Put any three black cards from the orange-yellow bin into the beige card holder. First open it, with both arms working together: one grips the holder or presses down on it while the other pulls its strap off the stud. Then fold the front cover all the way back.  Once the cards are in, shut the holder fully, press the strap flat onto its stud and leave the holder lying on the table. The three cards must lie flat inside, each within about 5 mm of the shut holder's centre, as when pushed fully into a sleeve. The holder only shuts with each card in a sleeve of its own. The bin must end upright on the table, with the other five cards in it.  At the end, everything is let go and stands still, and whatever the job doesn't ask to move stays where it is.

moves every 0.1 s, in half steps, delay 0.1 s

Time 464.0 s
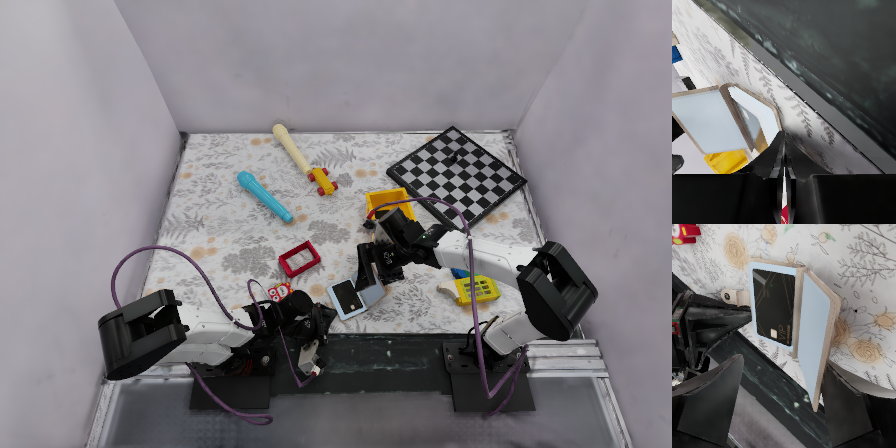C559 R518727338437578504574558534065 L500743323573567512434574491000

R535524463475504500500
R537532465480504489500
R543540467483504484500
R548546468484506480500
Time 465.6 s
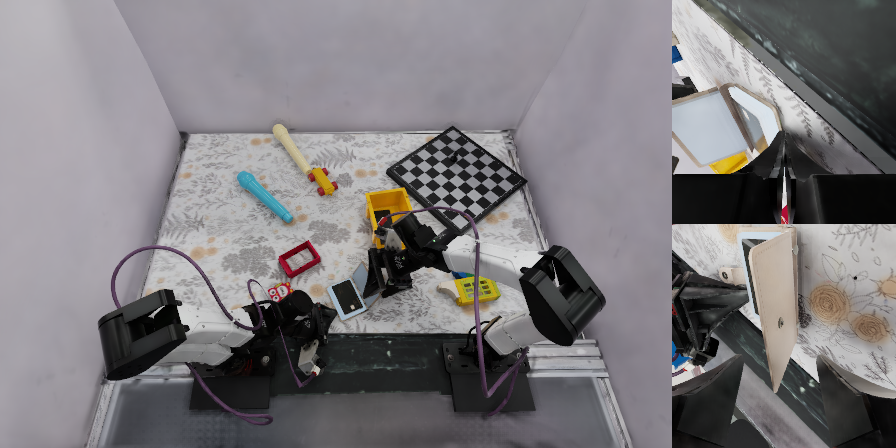C559 R523729333435576497573564524065 L500743323573567512434574491000

R495498503
R495498503
R495498503
R495498503
R497498503
R482492500499496506491
R466484498496492509491
R452482495493492511492
R443478491493494515500
R441482480491496512500
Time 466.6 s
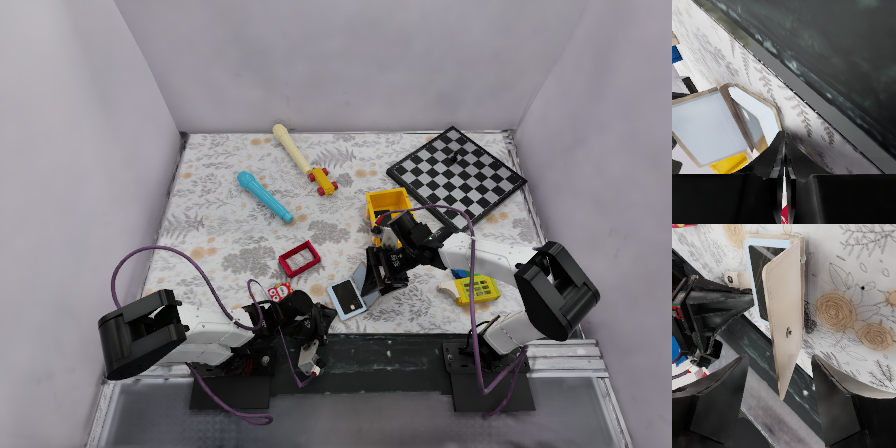C559 R520729334434575495572565525056 L500743323573567512434574491000

R443484479491498512500
R445488481491498510500
R446490484491498510500
R452498487492496508488
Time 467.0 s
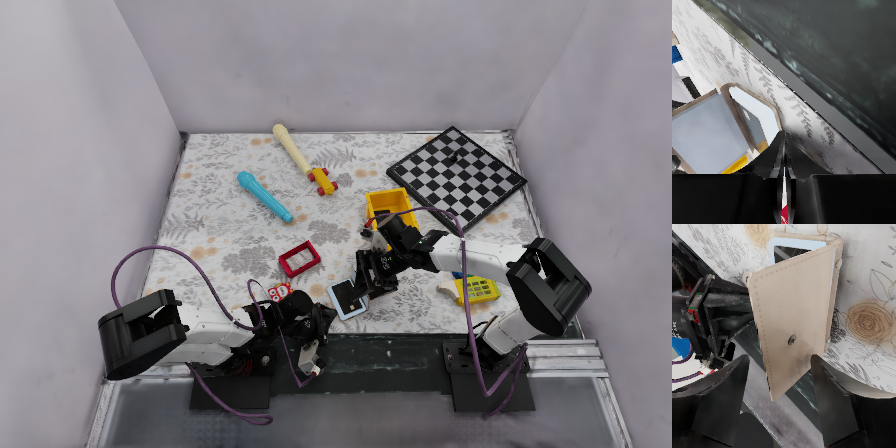C559 R514729331432573491569568524055 L500743323573567512434574491000

R456504488494496507488
R465512490497498505481
R475516492497498505489
R482518496499500506483
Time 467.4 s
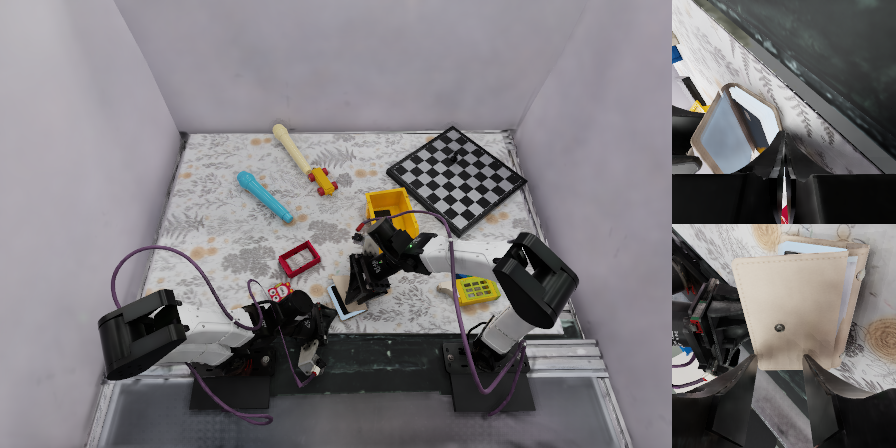C559 R509731329431572489568569523037 L500743323573567512434574491000

R491524496499500504490
R497528493497500503484
R502534490496498501490
R507534489496498501489
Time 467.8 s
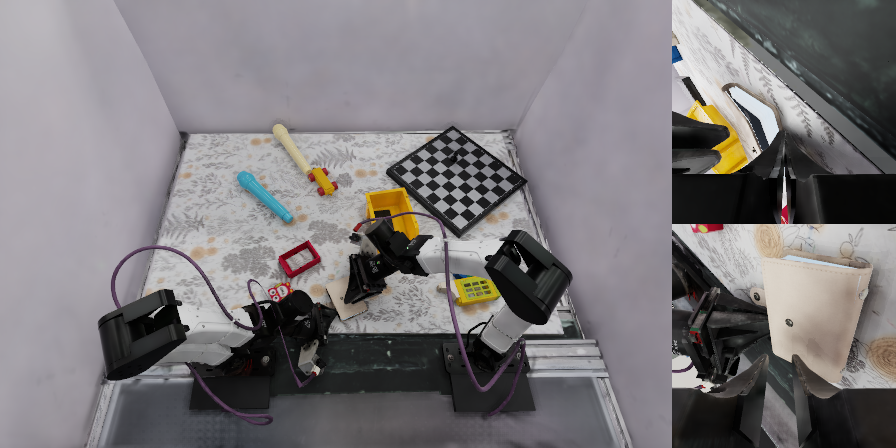C559 R508733331430570490567570524018 L500743323573567512434574491000

R507530489496498501495
R509526490496498501494
R506526491
R508526492496498501491
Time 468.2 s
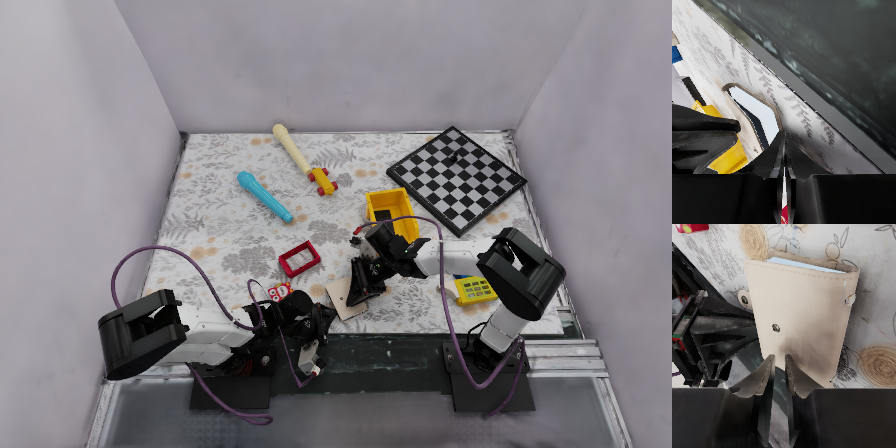C559 R508737330430571490567570524007 L500743323573567512434574491000

R510528490496498501495
R511520488
R509514490
R509514490
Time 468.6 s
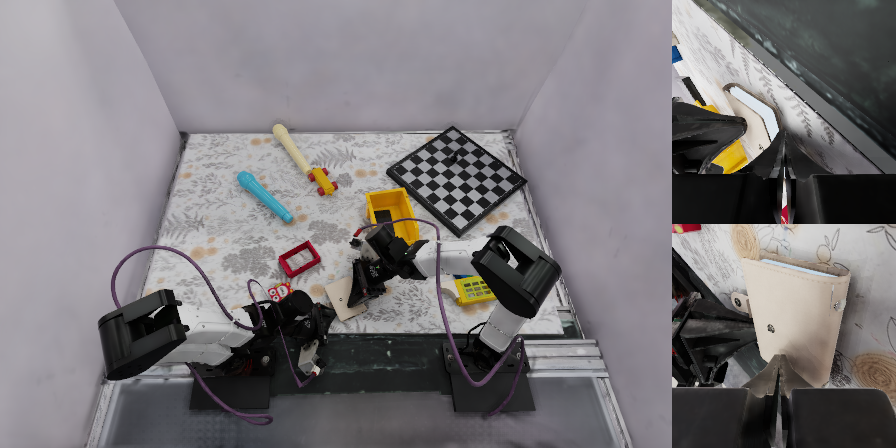C559 R508739330430570489567571523000 L500743323573567512434574491000

R509514490
R509514490
R509514490
R509514490
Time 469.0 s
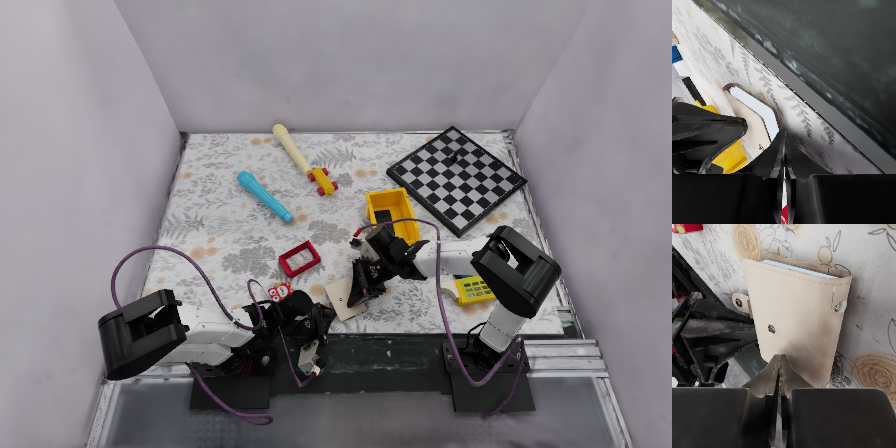C559 R508739330429569489566571524000 L500743323573567512434574491000

R509514490
R510512492
R510512494497500493500
R510512494497500493500
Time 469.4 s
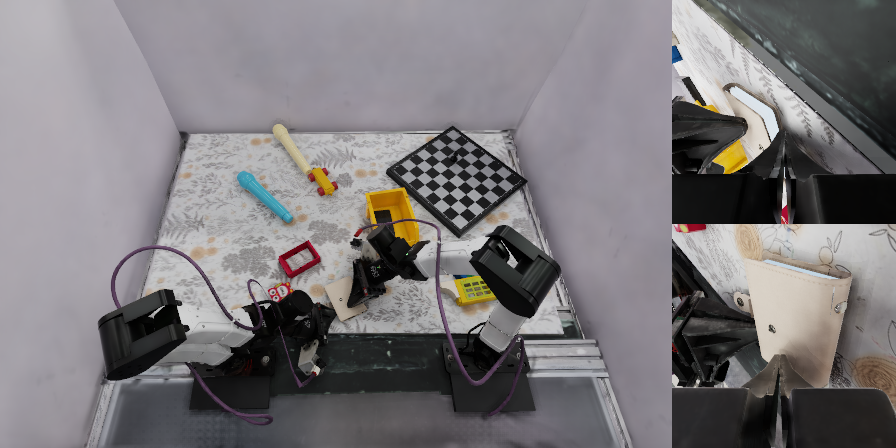C559 R508739330428568489565573523000 L500743323573567512434574491000

R510512494497500493500
R510512494497500493500
R510512494499500494500
R510512494499500494500
R510510494497500493500
R510510494
R507510495
R507508495
R507508495
R507508495
R507508495
R507508495
R507508495
R507508495
R507508495
R507508495
R507508495 L495496497
R507508495 L489492495
R507508495 L485484493
R507508495 L481478492
R507508495 L481466496500496500514
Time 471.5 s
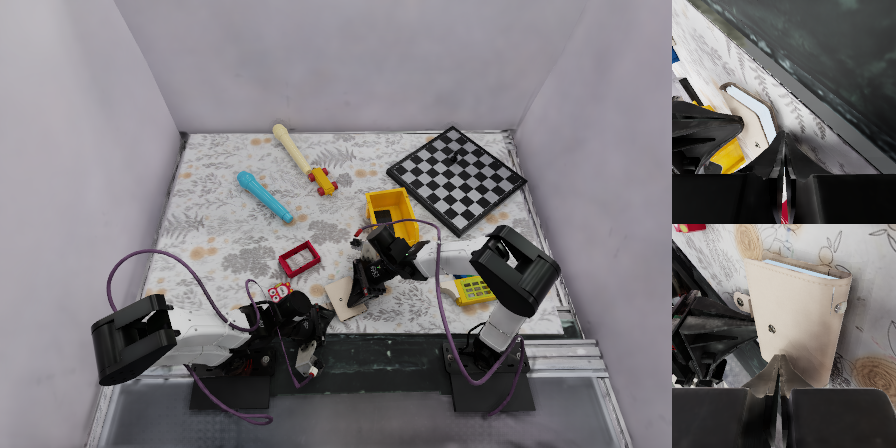C559 R508739330428568489565573523000 L498743321572569512432573490000

R507508495 L484456500500492498508
R507508495 L479446510502478498528
R507508495 L475442519502466500520
R507508495 L474432531507454497539
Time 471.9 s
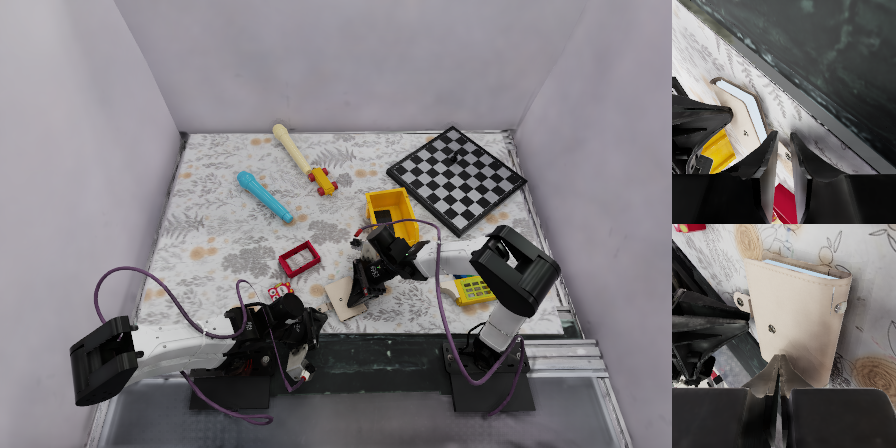C559 R508739330428568489565573523000 L492742318569572511429569485020

R507508495 L464434539508444500524
R507508495 L480438541510454494517
R507508495 L491448539510466492500
R507508495 L510446537512476484500
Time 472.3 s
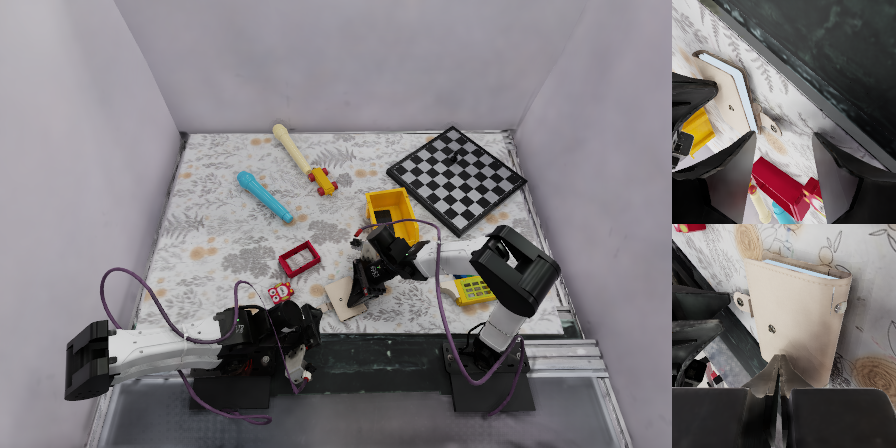C559 R508739330428568489565573523000 L486739318560577520427563473051

R507508495 L519446533515484481500
R507508495 L524444530515488481500
R507508495 L526444529515490479500
R507508495 L531446526513494478500
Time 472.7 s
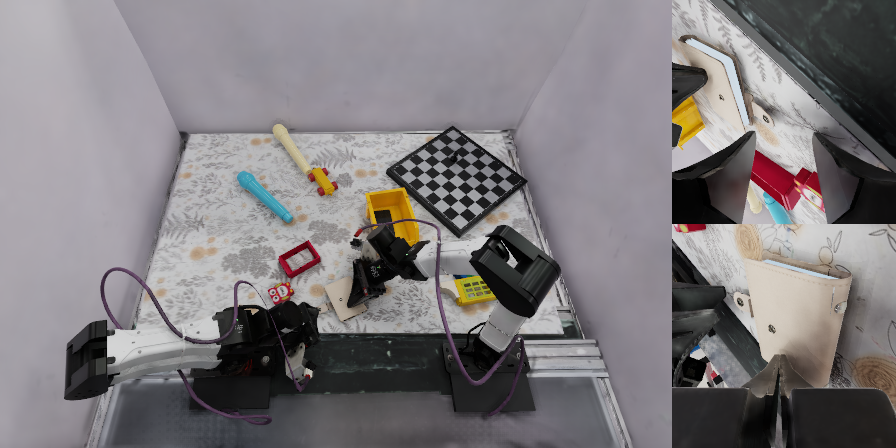C559 R508739330428568489565573523000 L484739320557579524428562469051

R507508495 L532450520511496480500
R507508495 L529462515508500483500
R507508495 L524472510506500485500
R507508495 L517484506504502491500
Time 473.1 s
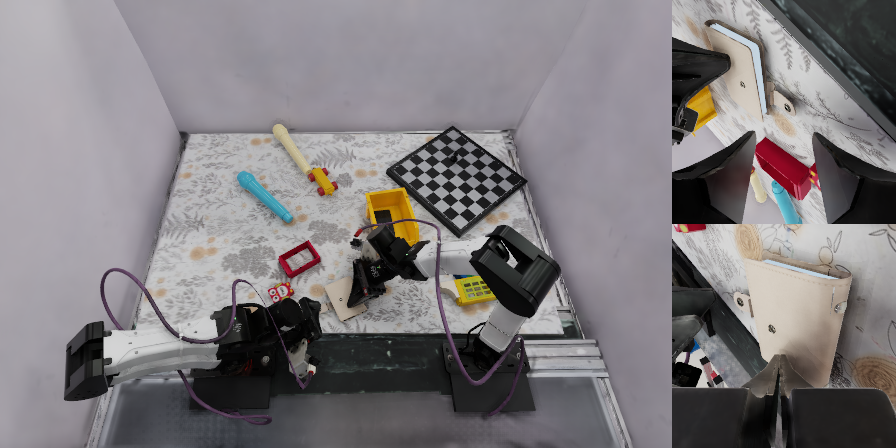C559 R508739330428568489565573523000 L486734322561574528432567470051

R507508495 L510492502501502494500
R507508495 L504496501
R507508495
R507508495
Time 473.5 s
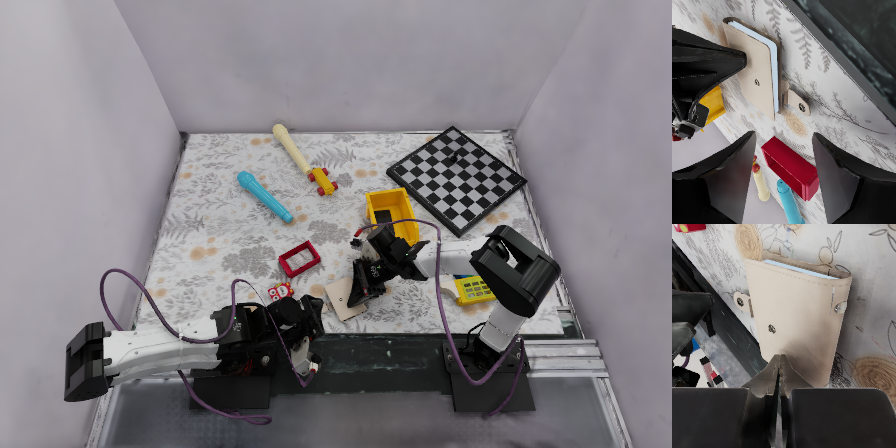C559 R508739330428568489565573523000 L488732323563571530435570470051

R507508495
R507508495 L501502496
R507508495 L501502496
R507508495 L501502496
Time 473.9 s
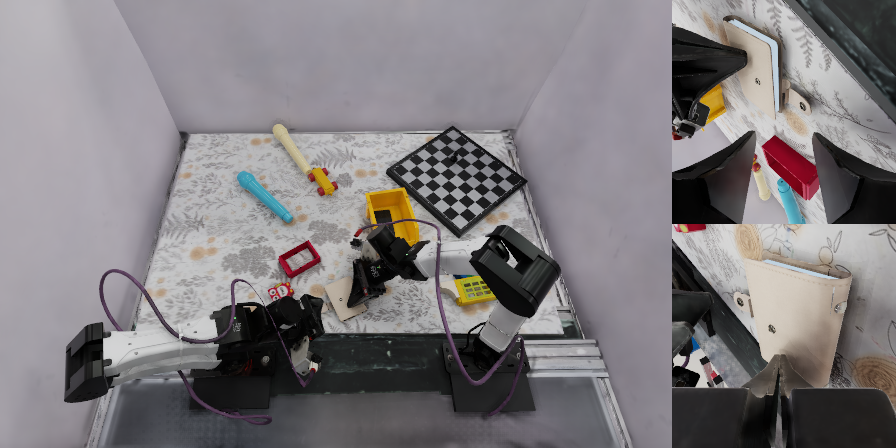C559 R508739330428568489565573523000 L488732323563571530435570470051

R507508495 L501502496
R507508495 L501502496
R507508495 L501502496
R507508495 L500502498
R507508495 L502512500
R507508495 L505520503
R507508495 L507526506
R507508495 L503526505
R507508495 L501528504
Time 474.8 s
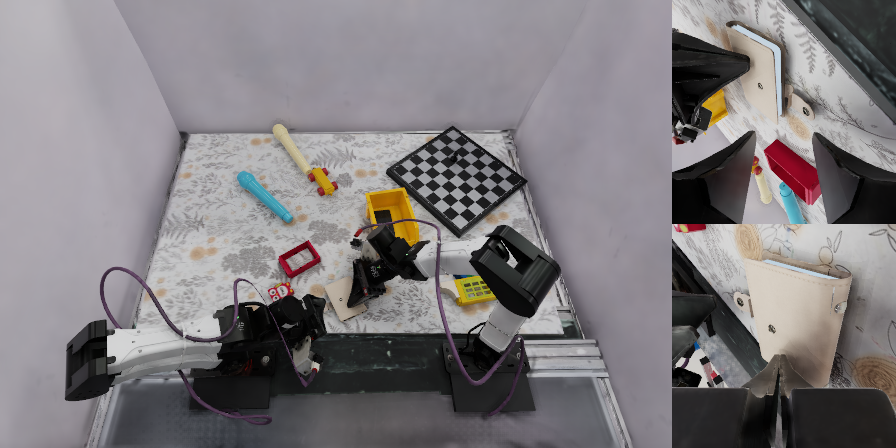C559 R508739330428568489565573523000 L489733323564571529435570471051

R507508495 L501528504
R507508495 L499530504
R507508495 L499532504
R507508495 L499532504
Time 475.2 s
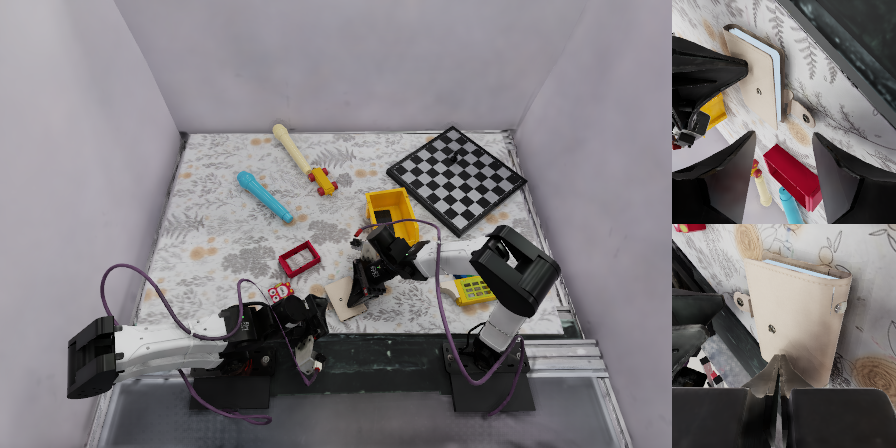C559 R508739330428568489565573523000 L490735324564571529435570471051

R507508495 L500526502
R507508495 L496522501
R507508495 L494516501
R507508495 L492516500
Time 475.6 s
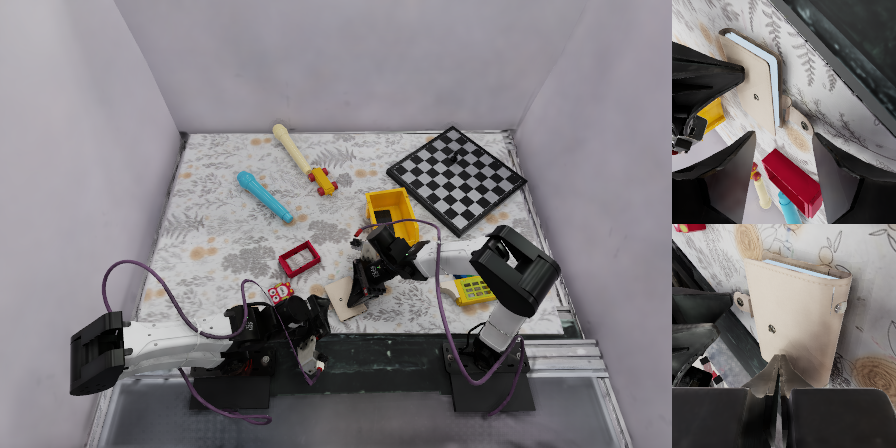C559 R508739330428568489565573523000 L492736324564571529435570471051

R507508495 L490518500
R507508495 L488520499
R507508495 L488518499
R507508495 L492512500
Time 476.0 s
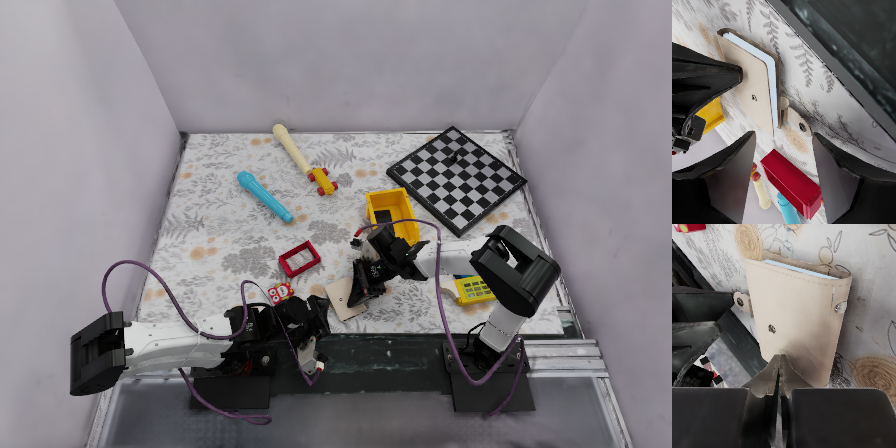C559 R508739330428568489565573523000 L491737324564571529435570471051

R507508495 L498504502
R507508495
R507508495
R507508495
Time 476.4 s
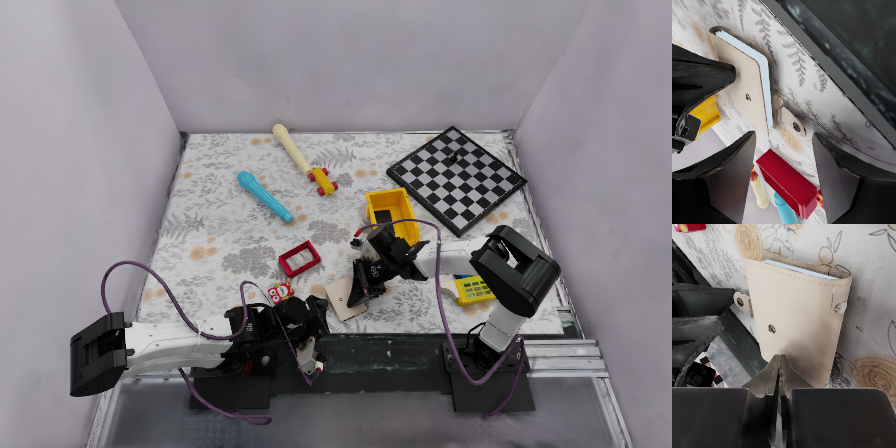C559 R508739330428568489565573523000 L490738324564571529435570471051

R507508495
R507508495 L505504503
R507508495 L511506507
R507508495 L518504510
R507508495 L526498512
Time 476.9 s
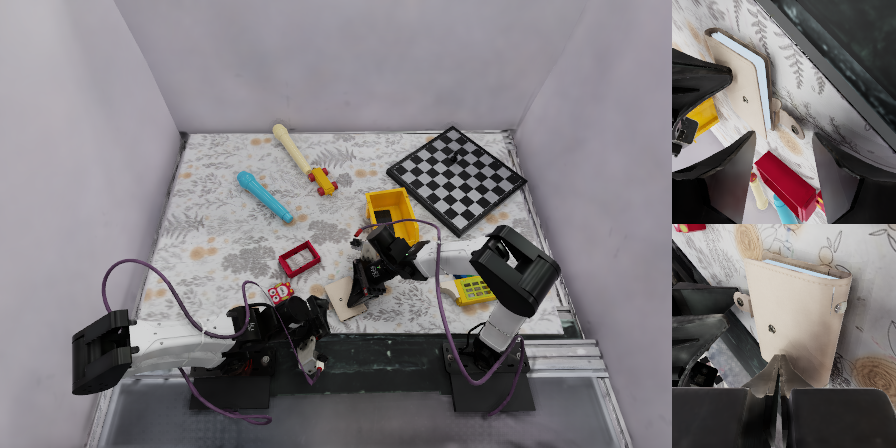C559 R508739330428568489565573523000 L491739325563572529434569471051

R507508495 L524492510
R507508495 L524488510
R507508495 L523480509498500500494
R507508495 L524472510498500500494
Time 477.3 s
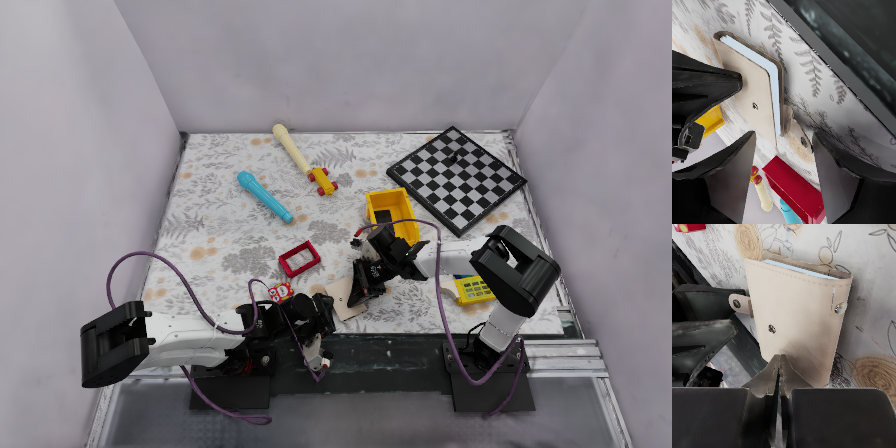C559 R508739330428568489565573523000 L494739327563572530434570472051

R507508495 L528464511498500498488
R507508495 L534458512501500496492
R507508495 L538460515501500496486
R507508495 L538468515500500498491
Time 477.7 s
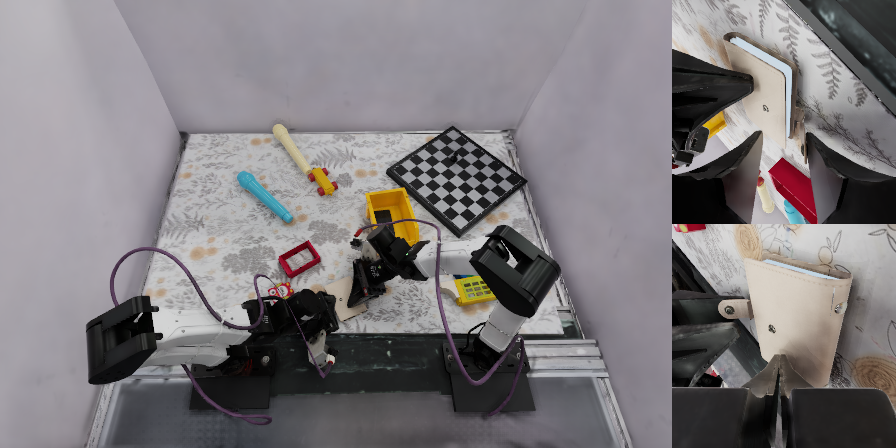C559 R508739330428568489565573523000 L497737328562573529433568471038

R507508495 L538476515500500498488
R507508495 L541472518502500492494
R507508495 L540468515503500488495
R507508495 L543464518505500487495
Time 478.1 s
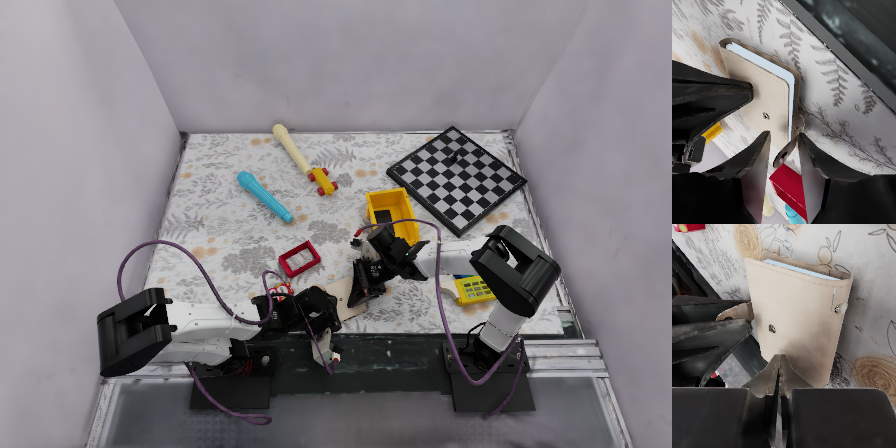C559 R508739330428568488565573523000 L498739329558577527430564469026

R507508495 L545464517505500489495
R507508495 L547462519505500487500
R507508495 L549462519505500489495
R507508495 L551462520504500491500
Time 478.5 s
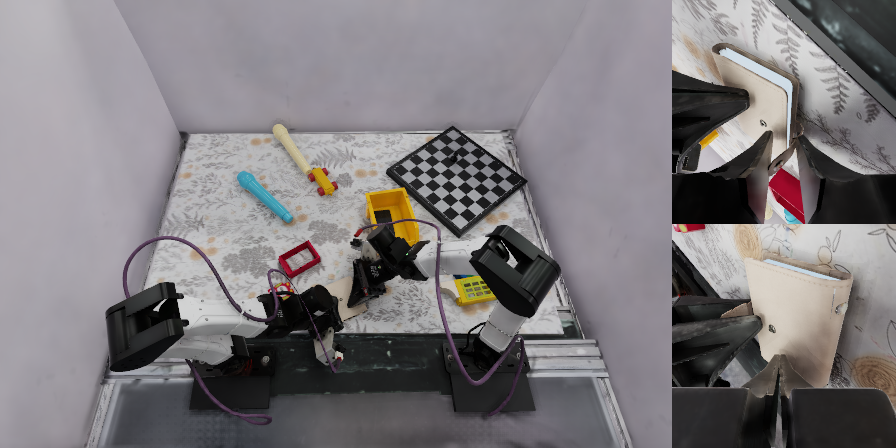C559 R508739330428568488565573523000 L499741329556579526428562468022

R507508495 L551460520505500489500
R505508495 L549458517505500487500
R505508495 L549456517506500483500
R505508495 L549456517506500481500
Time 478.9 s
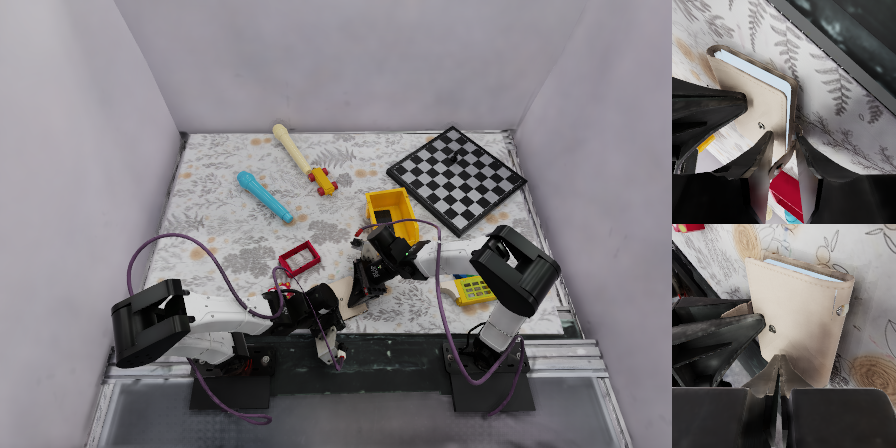C559 R508739330428568488565573523000 L499741329553581526426558467020

R505508495 L549456517506500481500
R505508495 L549456517507500479500
R505508495 L549454517507500479500
R505508495 L549454517507500479500
R505508495 L549456517507500479500
R505508495 L547458517506500481500
R505508495 L547458517506500481500
R505508495 L547456517506500481500
R505508495 L547456517506500481500
R505508495 L547456517506500481500
R505508495 L500500500500500500500
R505508495
R505508495
R505508495
R505508495
R505508495
R505508495
R505508495
R505508495
R505508495
R505508495
R505508495
R505508495
R505508495
R505508495 L498496498500500498504
R505508495 L495494495501500496500
R505508495 L493488494501500494506
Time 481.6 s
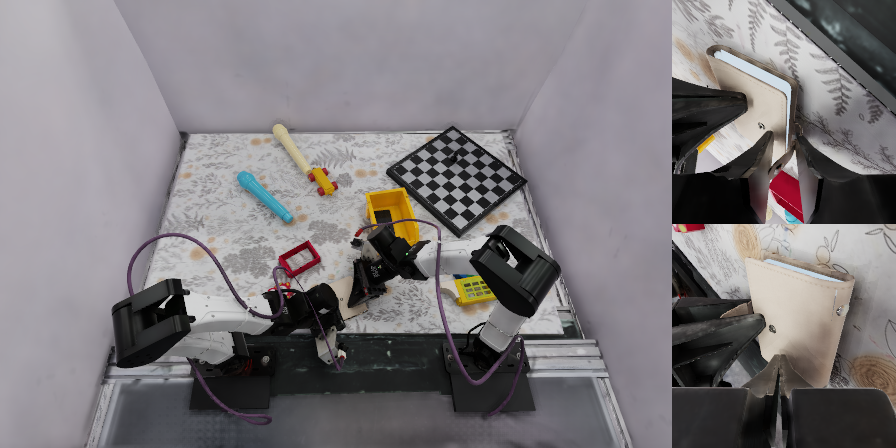C559 R508739330428568488565573523000 L499741329552581526426558467022

R505508495 L492480492502500492500
R505508495 L495474493502500490506
R505508495 L494474492502500492500
R505508495 L495476493501500494505
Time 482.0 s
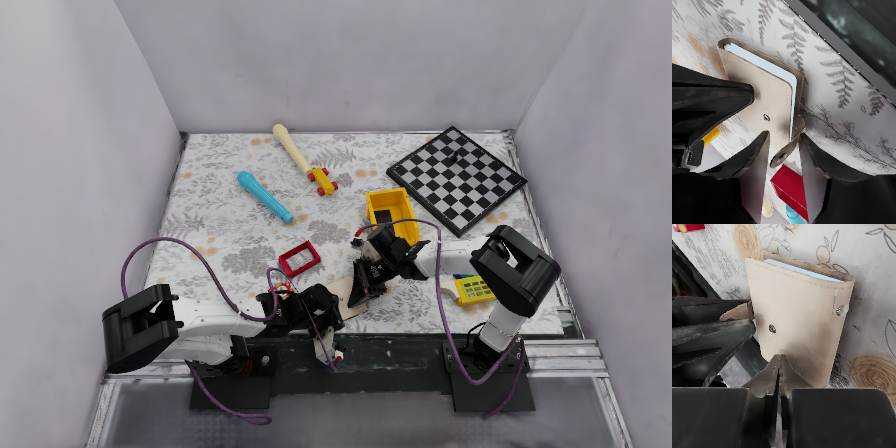C559 R508739330428568488565573523000 L499739329556578527429562468028

R505508495 L497476493501500494500
R505508495 L499476496501500494500
R505508495 L498476498501500494500
R505508495 L497484497
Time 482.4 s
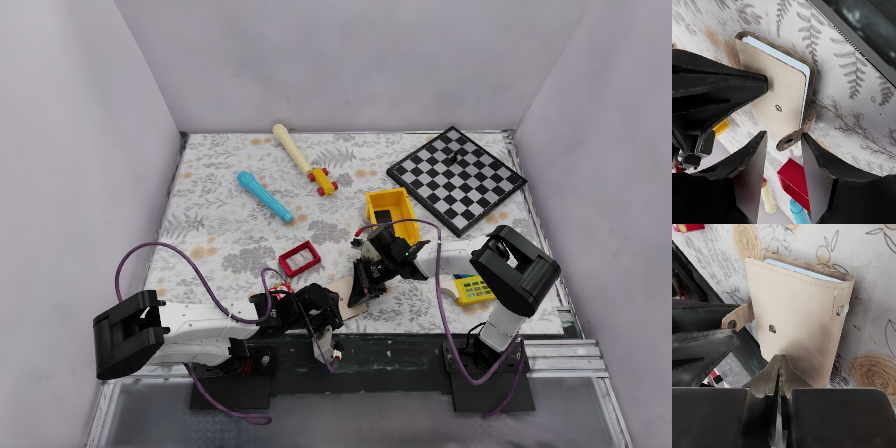C559 R508739330428568488565573523000 L499735329560575528432566469032

R505508495 L497490495
R505508495 L497496495
R505508495 L495500495
R505508495 L495500495
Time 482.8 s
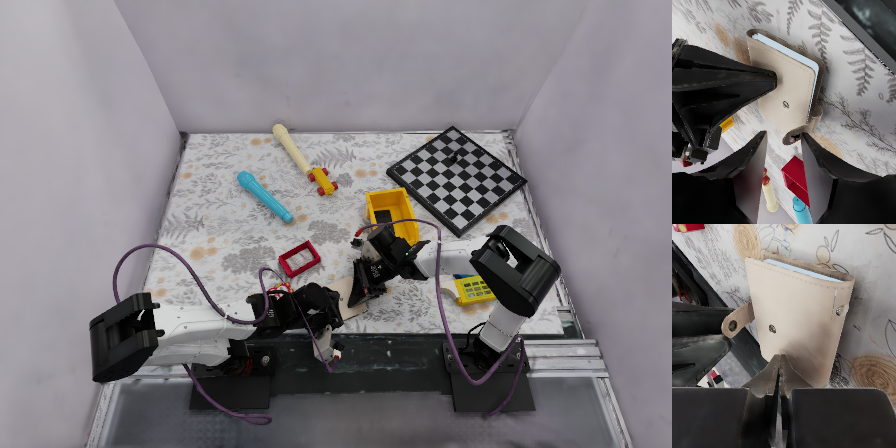C559 R508739330428568488565573523000 L499734329561574529433568470032

R505508495 L497498495
R505508495 L499496496
R505508495 L500496498
R505508495 L502496500
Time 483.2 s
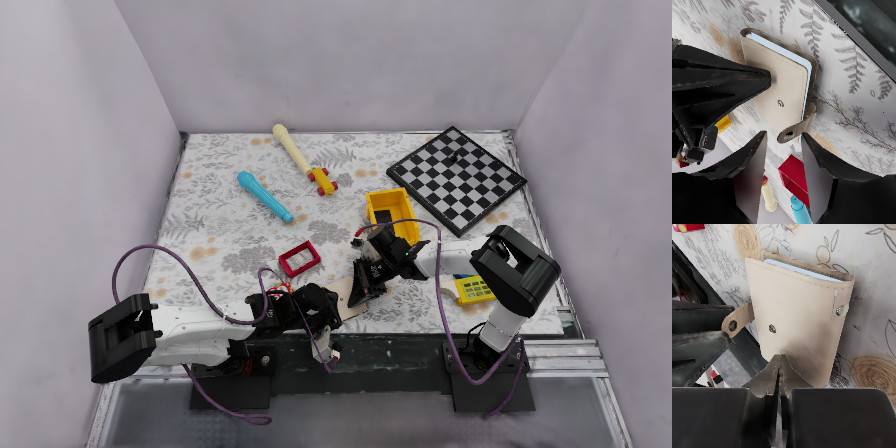C559 R508739330428568488565573523000 L498734329560575528432566469032

R505508495 L504494501
R505508495 L506494501
R505508495 L506494501
R505508495 L505494503
R505508495 L513492505501500496500
R505508495 L521492509503500495500
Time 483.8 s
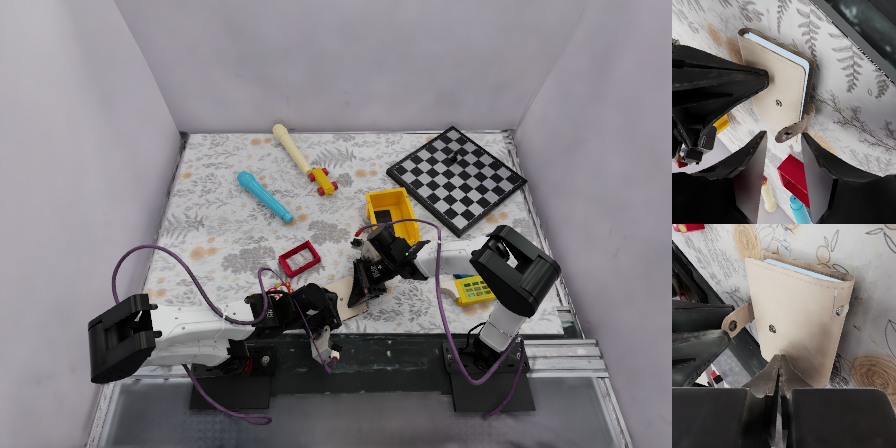C559 R508739330428568488565573523000 L498734329560575528432566469032

R505508495 L526494512504500493495
R505508495 L530496513504500491495
R505508495 L533494516504500491492
R505508495 L536492514504500491500
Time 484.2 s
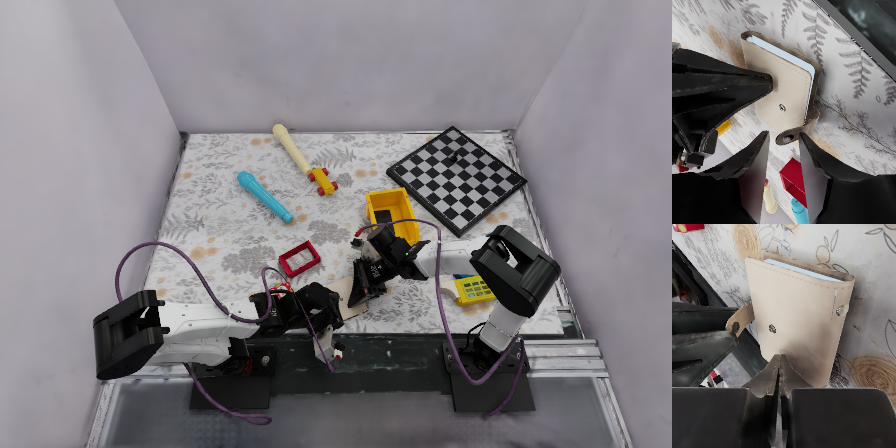C559 R508739330428568488565573523000 L500735329560575528431566469027

R505508495 L532490513504500491500
R505508495 L532492513504500491500
R505508495 L529494515504500493500
R505508495 L528492513501500494500
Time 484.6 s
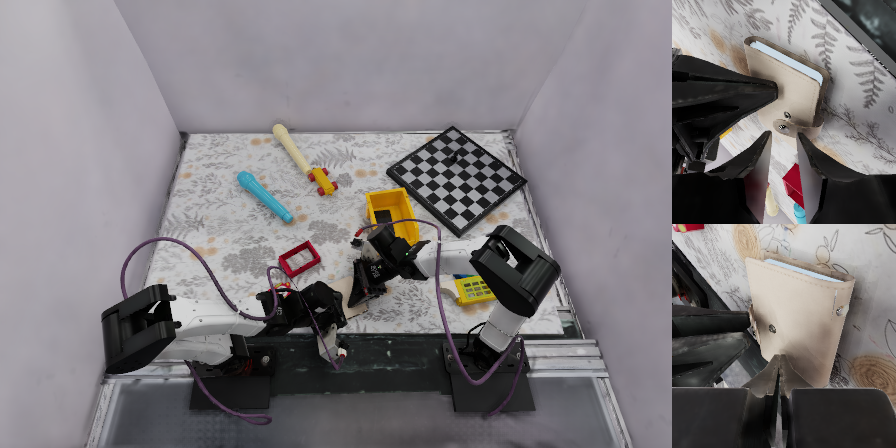C559 R508739330428568488565573523000 L502736330559575528431566469024

R505508495 L524496510500500498494
R505508495 L523500509500500500494
R505508495 L517504506
R505508495 L509504504
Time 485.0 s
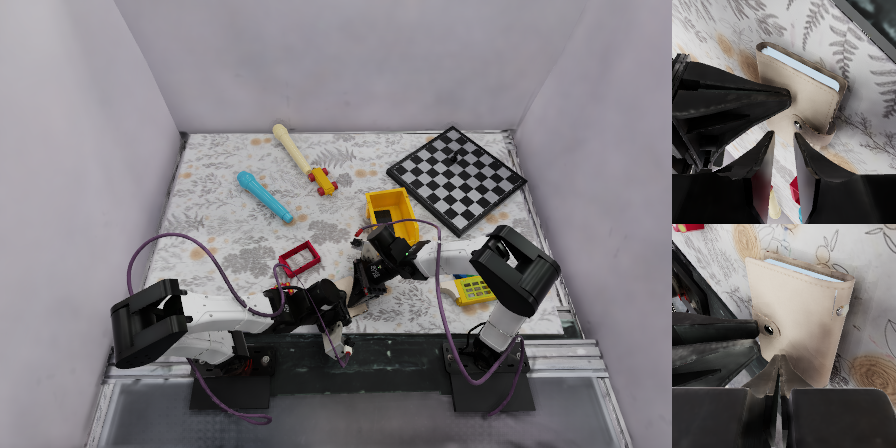C559 R508739330428568488565573523000 L505736331559576528431565469018

R505508495 L507498504
R505508495 L507494504
R505508495 L507494504
R505508495 L507494504
R505508495 L507496506
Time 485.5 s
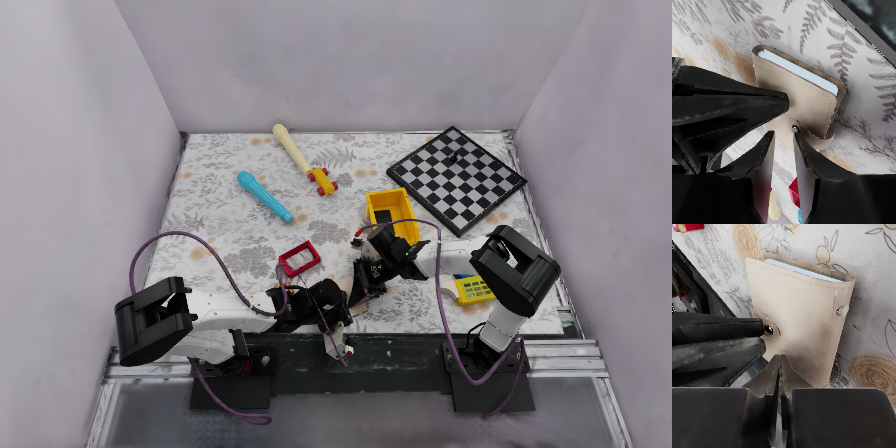C559 R508739330428568488565573523000 L505736331558577527430564469018

R505508495 L505496503
R505508495
R505508495
R505508495
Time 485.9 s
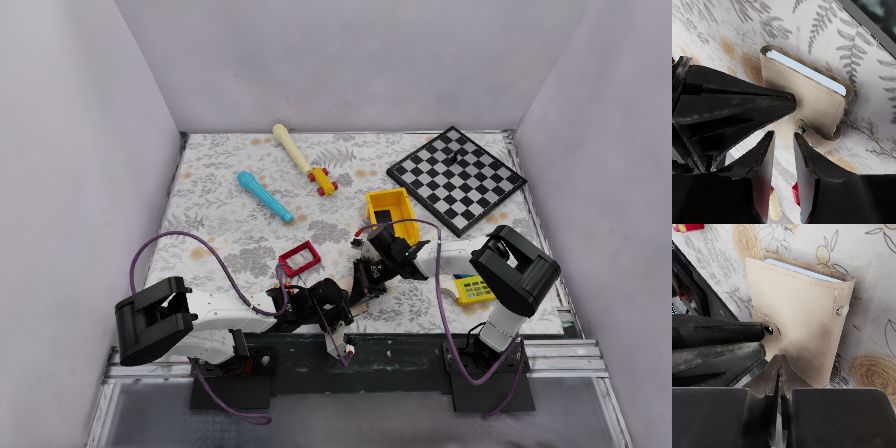C559 R508739330428568488565573523000 L506736332560575528431566469018

R505508495
R505508495
R505508495 L498506502499500504500
R505508495 L498510502
R505508495 L498512502497500505494
R505508495 L498514500496502507494
R505508495 L498512498499502506494
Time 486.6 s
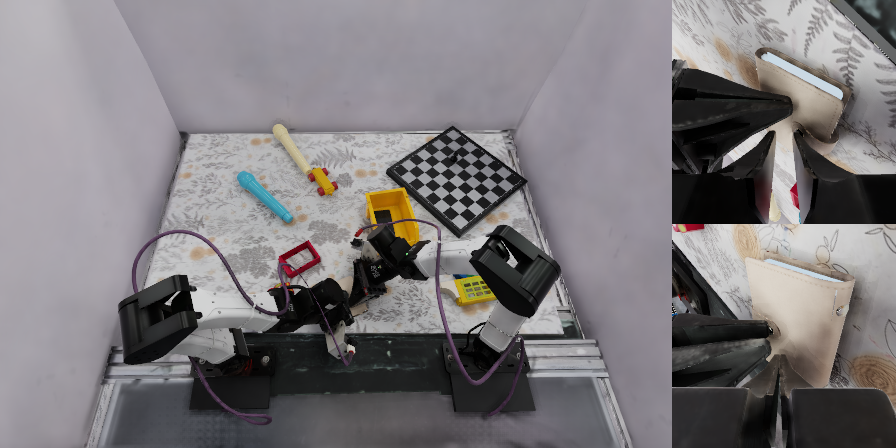C559 R508739330428568488565573523000 L506737332558576527430564468015

R505508495 L497514497
R505508495 L495518497
R505508495 L493520496
R505508495 L491524496
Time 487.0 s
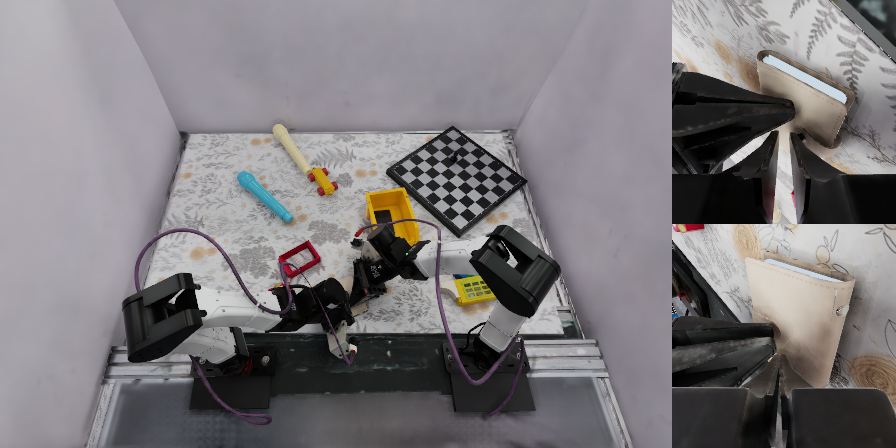C559 R508739330428568488565573523000 L507737332558577528430564468011

R505508495 L489528493
R505508495 L487526493
R505508495 L488526491
R505508495 L486526489497502505500
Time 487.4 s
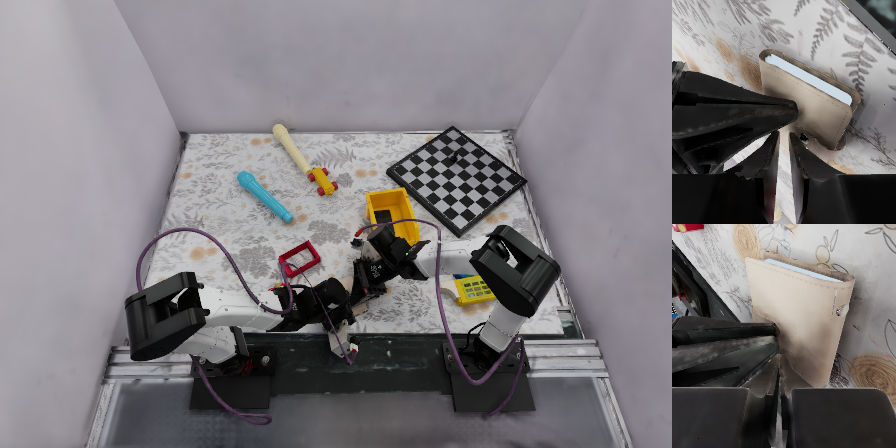C559 R508739330428568488565573523000 L507737333558576529431565468010

R503508495 L487526487495504505500
R505508495 L486526489495504505500
R505508495 L486524489495504505500
R505508495 L487524487494504507500
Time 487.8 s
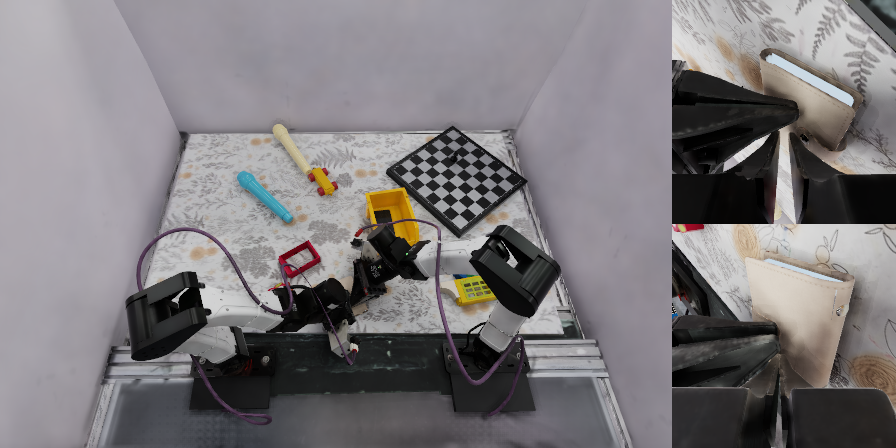C559 R508739330428568488565573523000 L508738333559575530431566469010

R503508495 L487524487494504507500
R503508495 L487524487494504507500
R505508495 L487524487494504507500
R505508495 L487524487494504507500
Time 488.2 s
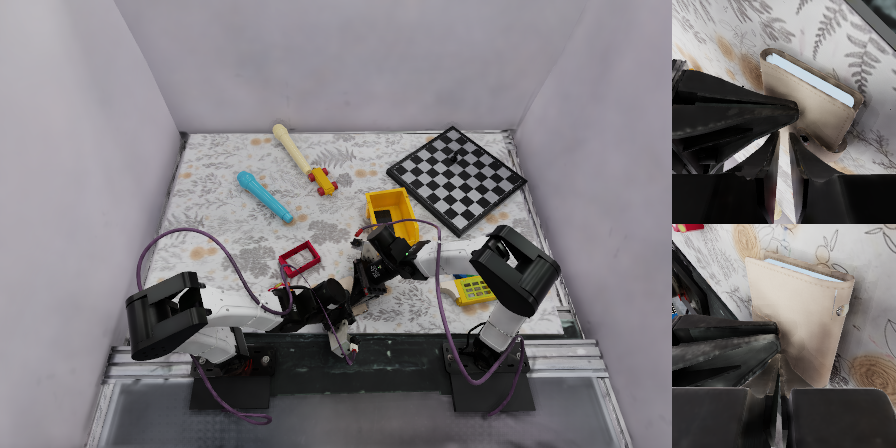C559 R508739330428568488565573523000 L508738333559575530432566469010

R505508495 L487524487494504509500
R503508495 L487524487494504509500
R503508495 L487524487494504509500
R505508495 L485524486494504509500
R505504495 L485520486494504509500
R503500495 L485516486494504509500
R505498495 L485512486494504509500
R505494495 L485508486494504509500
R505490495 L485504486494504509500
R505486495 L485500486494504509500
R505482495 L483496486494504509500
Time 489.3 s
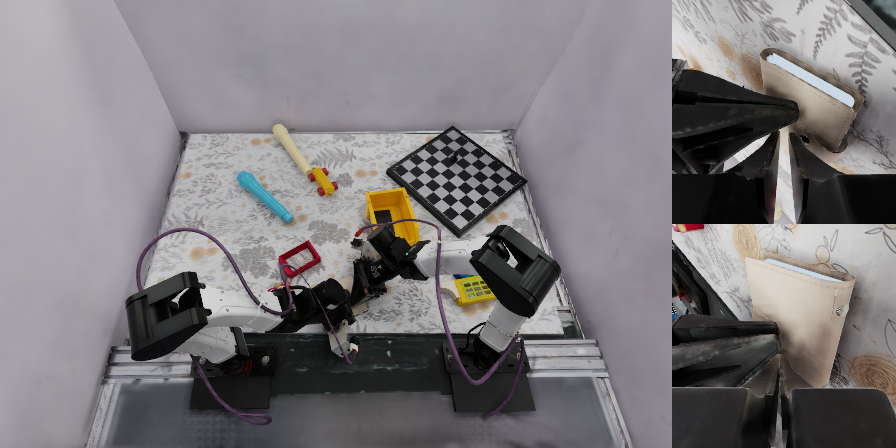C559 R508739330428568488565573523000 L508738333559575530432566469010

R503478495 L480492487494504509500
R502478498 L480490487494502509500
R498478500 L484486490496502507500
R496478501 L489484493
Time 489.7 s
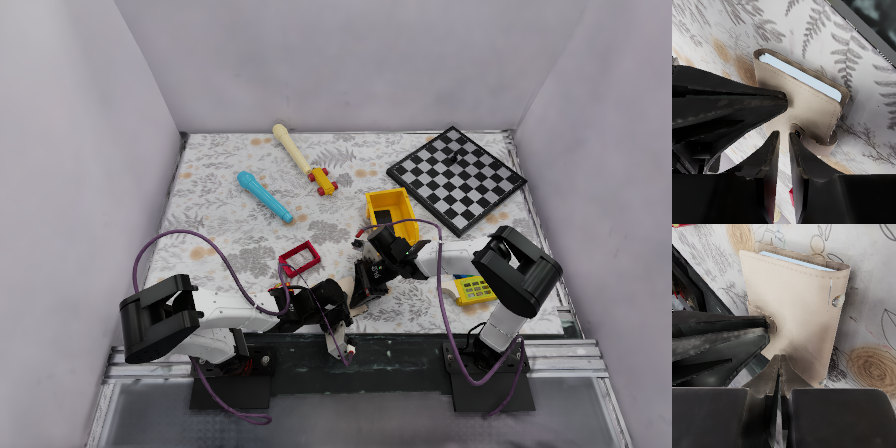C559 R509739330430570487567571522000 L506737332558577527430564468010

R495478503 L495484497
R493478503 L498484500
R493478503 L500484500
R493478505 L502484500
